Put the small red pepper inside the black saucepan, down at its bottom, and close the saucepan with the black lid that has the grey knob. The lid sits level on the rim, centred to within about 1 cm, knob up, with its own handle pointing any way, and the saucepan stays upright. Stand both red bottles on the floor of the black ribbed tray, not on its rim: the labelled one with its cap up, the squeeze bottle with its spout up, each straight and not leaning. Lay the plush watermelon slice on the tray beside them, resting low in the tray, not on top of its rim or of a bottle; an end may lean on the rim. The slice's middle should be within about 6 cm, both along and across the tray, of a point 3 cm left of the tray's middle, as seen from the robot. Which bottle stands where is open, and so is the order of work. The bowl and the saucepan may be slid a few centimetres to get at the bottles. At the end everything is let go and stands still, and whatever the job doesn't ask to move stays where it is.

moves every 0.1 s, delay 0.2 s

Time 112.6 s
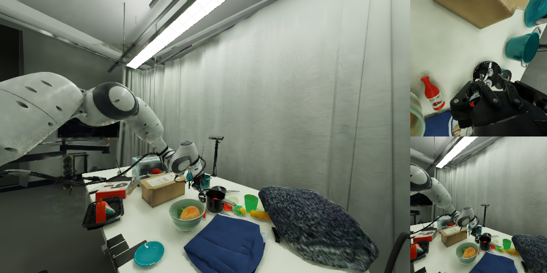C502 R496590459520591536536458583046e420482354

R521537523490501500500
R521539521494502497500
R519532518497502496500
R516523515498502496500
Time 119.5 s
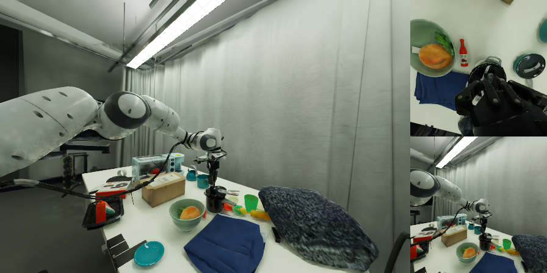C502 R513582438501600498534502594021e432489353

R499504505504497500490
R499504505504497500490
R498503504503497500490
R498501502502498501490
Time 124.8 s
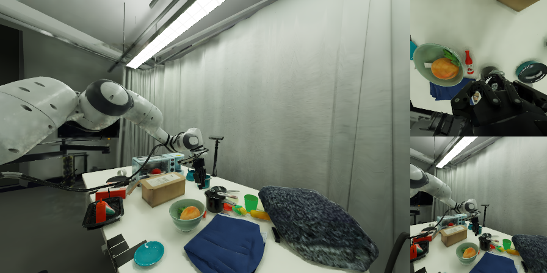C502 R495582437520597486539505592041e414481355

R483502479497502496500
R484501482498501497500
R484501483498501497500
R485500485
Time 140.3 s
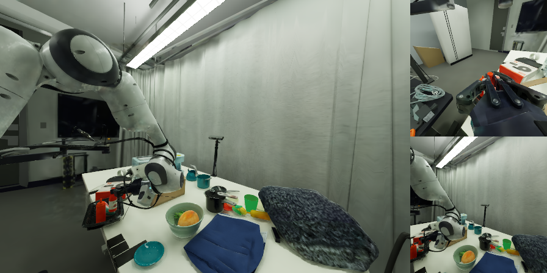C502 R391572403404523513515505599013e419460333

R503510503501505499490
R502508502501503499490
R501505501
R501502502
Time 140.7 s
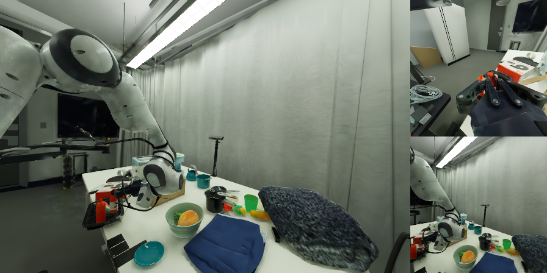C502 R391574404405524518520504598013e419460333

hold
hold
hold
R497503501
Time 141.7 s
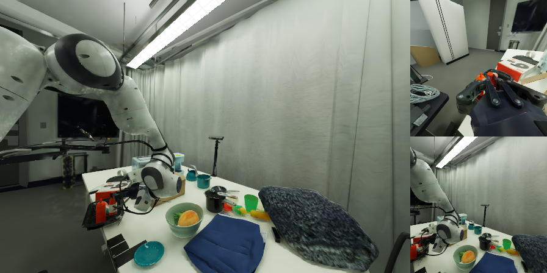C502 R389579404405524518520504598013e420462335

R500512501
R500510502
R501509503
R501509503
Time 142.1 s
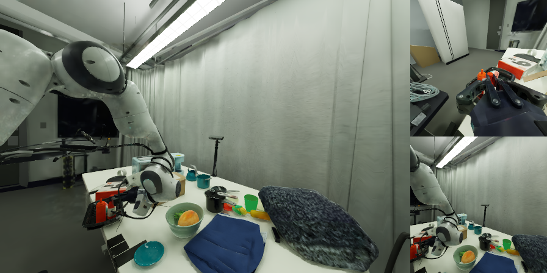C502 R389582404405524519520504598013e421464336

R501509504
R501509504
R501506504
R502504503
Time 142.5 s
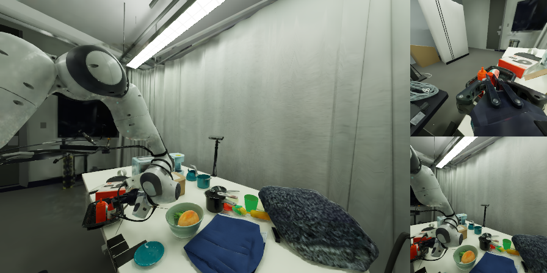C502 R389584404405524519520504598013e421465338

R502502503
R502501503
R502501503
R502501503
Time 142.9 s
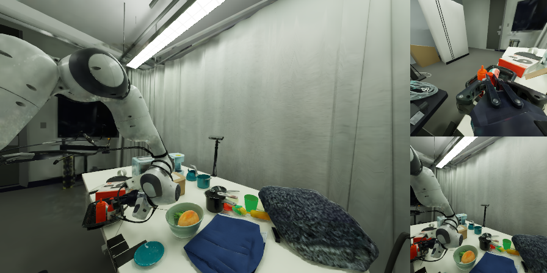C502 R389585404405524519520504598013e422465338

R501501502
hold
hold
hold
hold
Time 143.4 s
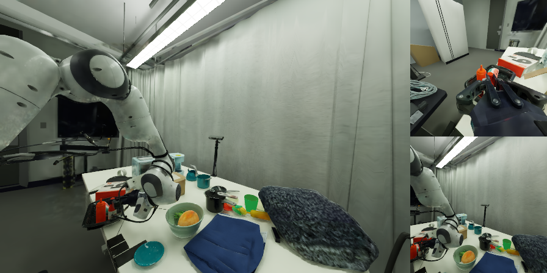C502 R389585405405524519520503598013e422466339

R500500499501500500524
R500500499501500500524
R500500499501500500523
R500500499500500500513
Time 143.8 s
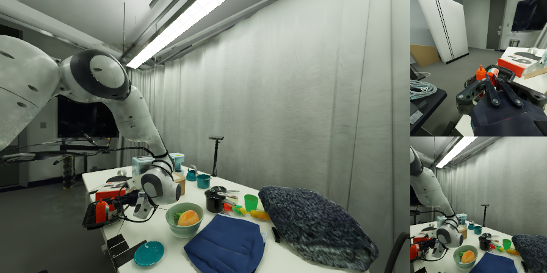C502 R389585405405524519520503598028e422466339

hold
hold
hold
hold
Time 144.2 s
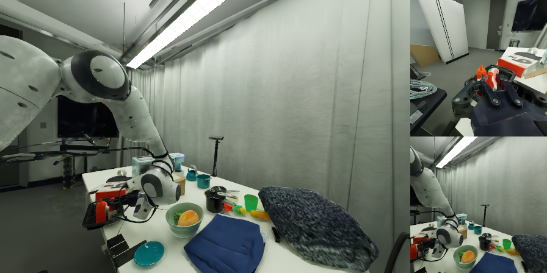C502 R389585405405524519520503598037e422465338

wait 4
R509489498
R518480496
R527465494500500500511
R533452491500499500511
R529450491499499500525
R521453491498498500516
R511459491497498500532
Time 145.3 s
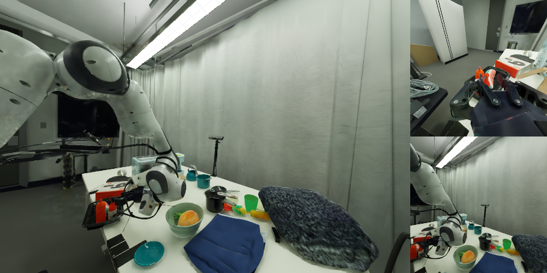C502 R398576404405524521521500598049e423463334

R505465492497498500522
R502472492497498500521
R501476491496498500512
R500483490496498500508
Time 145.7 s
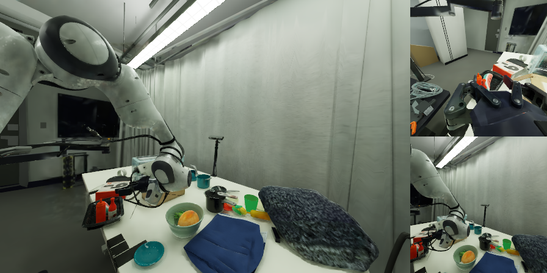C502 R401566405405524521521500598081e422458328

R500489490497498501500
R499492490497499501500
R499494491497499501500
R499495491497499501500
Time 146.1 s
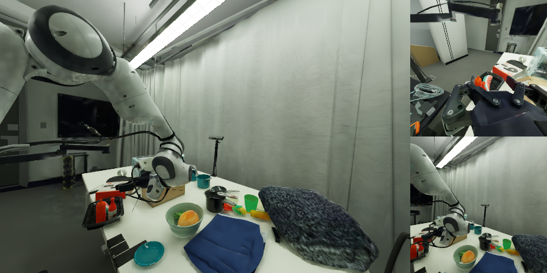C502 R402563405405524520521500598088e421457326

R498495491497499501500
R498495492497499500500
R499496494
R499497497
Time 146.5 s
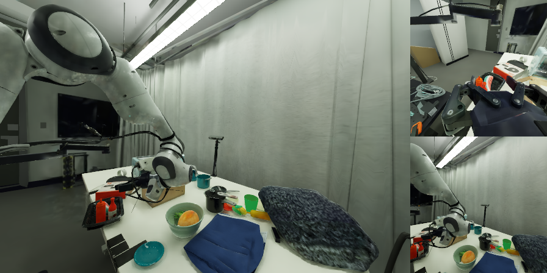C502 R402563403405523519520502598088e421457326

R499498499
hold
hold
R499502501
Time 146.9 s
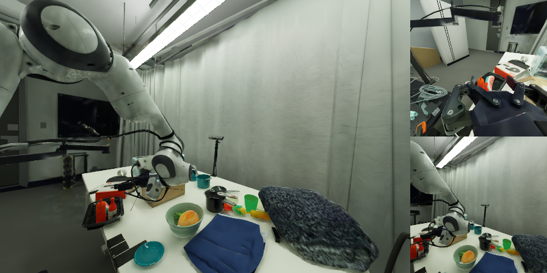C502 R401561402405524519520503598088e420456325

R499502501
R500502501
R500502501
R501502501
R501502501
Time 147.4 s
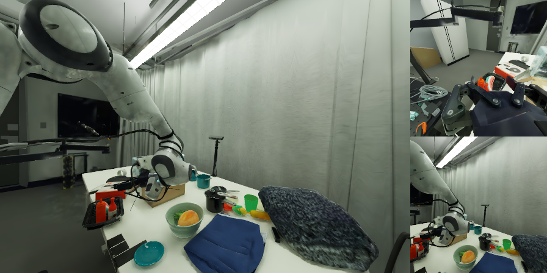C502 R401562402405524518520503598088e420456325

R501502501
R501502501
R500502501
R500502501
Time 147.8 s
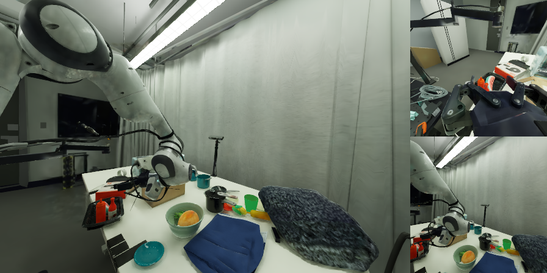C502 R401562402405524518520503598088e420456325

R500502501
R500502501
R501502501
R501502501
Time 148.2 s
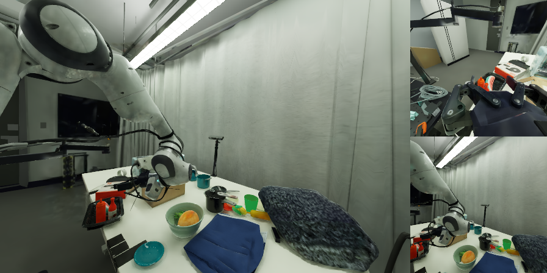C502 R401562402405524518520503598088e420456325

R501502501
R501501501
hold
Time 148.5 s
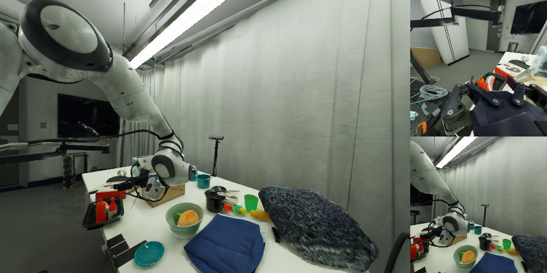C502 R401562402405524518520503598088e420456325

done
